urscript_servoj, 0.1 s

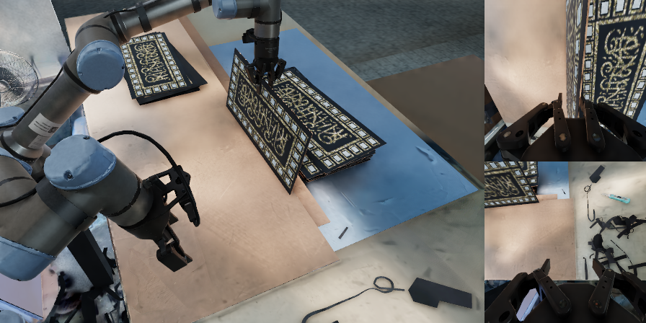R joints -65 -58 -121 -71 85 23, 384 -349 321, 35 6 -93, 1 -100 -6, 87. L joints -91 -142 -26 -107 80 -96, 792 144 245, -8 -18 -98, 99 5 -9, 37. Camera 355 -742 942, 26 64 -73, 93 -38 0
servoj([-1.1403, -1.0085, -2.1056, -1.2408, 1.4800, 0.3935]) # right
rq_move(0) # right
servoj([-1.5956, -2.4765, -0.4494, -1.8674, 1.3920, -1.6711]) # left
rq_move(147) # left

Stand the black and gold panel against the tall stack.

servoj([-1.5966, -2.4654, -0.4585, -1.8290, 1.3974, -1.6724]) # left
rq_move(81) # left
